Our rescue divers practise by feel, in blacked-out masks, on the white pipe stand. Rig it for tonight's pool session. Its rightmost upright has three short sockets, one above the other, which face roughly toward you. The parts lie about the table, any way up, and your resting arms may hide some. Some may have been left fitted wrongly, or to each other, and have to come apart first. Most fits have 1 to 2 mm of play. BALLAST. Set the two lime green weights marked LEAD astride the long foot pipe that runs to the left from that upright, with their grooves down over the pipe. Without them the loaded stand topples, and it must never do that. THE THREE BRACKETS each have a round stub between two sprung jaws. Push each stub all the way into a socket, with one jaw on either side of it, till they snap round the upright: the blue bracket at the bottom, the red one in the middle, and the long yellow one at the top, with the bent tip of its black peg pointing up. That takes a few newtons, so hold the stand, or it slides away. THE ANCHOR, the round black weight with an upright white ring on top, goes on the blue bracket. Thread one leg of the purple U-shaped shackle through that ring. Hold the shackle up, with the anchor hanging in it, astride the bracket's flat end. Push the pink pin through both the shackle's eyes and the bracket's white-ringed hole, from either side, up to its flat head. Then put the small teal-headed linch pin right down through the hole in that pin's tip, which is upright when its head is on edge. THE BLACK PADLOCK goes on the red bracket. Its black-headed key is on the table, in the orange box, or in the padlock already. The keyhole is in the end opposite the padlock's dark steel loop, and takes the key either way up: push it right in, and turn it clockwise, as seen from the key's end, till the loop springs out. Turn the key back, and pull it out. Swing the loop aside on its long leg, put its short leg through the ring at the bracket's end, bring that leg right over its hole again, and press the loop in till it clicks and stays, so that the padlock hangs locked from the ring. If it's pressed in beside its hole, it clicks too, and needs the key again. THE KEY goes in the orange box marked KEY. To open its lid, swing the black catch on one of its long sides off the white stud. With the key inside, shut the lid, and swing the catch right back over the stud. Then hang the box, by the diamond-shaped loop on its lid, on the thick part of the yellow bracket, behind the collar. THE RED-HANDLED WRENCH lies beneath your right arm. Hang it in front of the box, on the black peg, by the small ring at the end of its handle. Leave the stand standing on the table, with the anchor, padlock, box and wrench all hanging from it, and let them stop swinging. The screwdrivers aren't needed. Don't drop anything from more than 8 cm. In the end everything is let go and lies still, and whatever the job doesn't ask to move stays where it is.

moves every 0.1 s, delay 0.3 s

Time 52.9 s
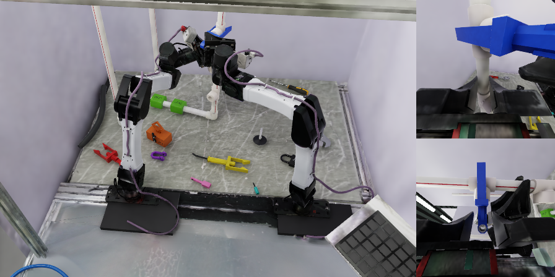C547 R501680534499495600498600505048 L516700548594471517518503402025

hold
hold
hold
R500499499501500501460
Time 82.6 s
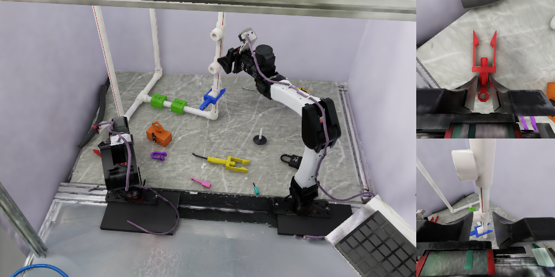C547 R516702541435495576576503565051 L405790490448575541562499579031

L502501499
L502501499
L502501499
hold
L501501499
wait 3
L501501499500500499470
L501501499500500499470
L500501498499500499481
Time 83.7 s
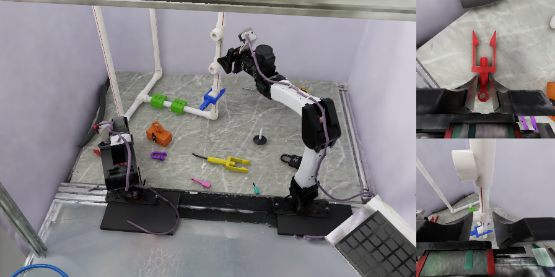C547 R516702541435495576576503565051 L405790490448575542562499578031

L500501498499500500482
L500501498499500500482
L500501498499500500482
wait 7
R510507491497502498500 L501489500
R520512481493504496500 L502477501500501500490
R529517472491505495500 L502465504
R534519470488507493500 L507458514502506501490
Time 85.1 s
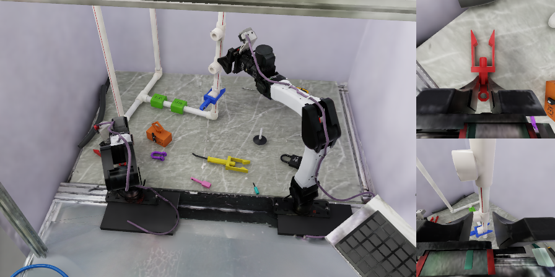C547 R516702541435495576576503565051 L406790490450575542563498578020

R536525473486509492500 L511453525505510503490
R535534475483510490500 L516452532506513503490
R535544476480510488500 L519455534506514503490
R536547476479511488500 L520456534506514503490
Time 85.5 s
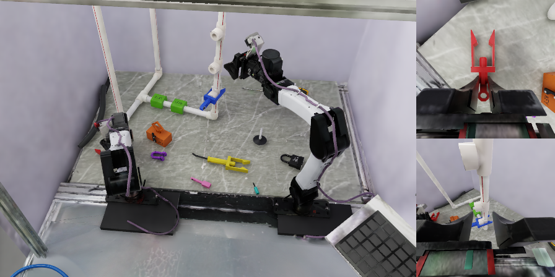C547 R524703531438501579579504562051 L410784489455580541568500574020

R537546475479511487500 L521458535507515503490
R537545473479511488500 L523458534508515503490
R538544472480510487500 L525457534508515503490
R538545471479510487500 L527456535508516503490
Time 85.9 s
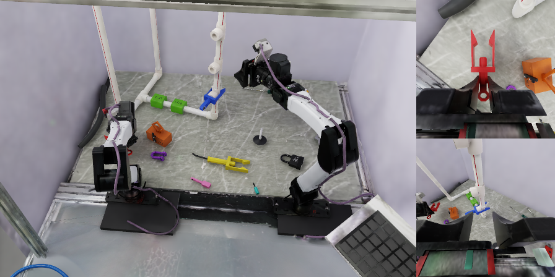C547 R534710522446517582584506554051 L418775495464580547579500561020

R538545471479510487500 L529457534508516502490
R538544470479510487500 L530457532509515502490
R538545469479510487500 L532458530509515502490
R539544467479510487500 L534459529509516501490
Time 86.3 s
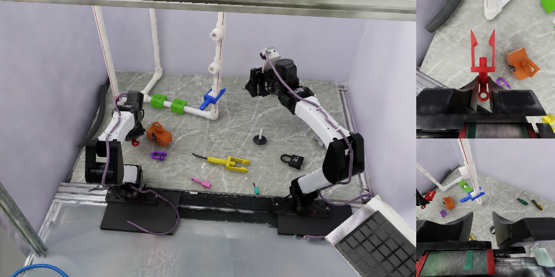C547 R544716514455533583589507545051 L427767501473581553589500545020

R538543467479509487500 L535459528509516501490
R539542466479509487500 L537459527509516500490
R538541466479509487500 L539460526509516500490
R539541464479509487500 L541461525509516499490
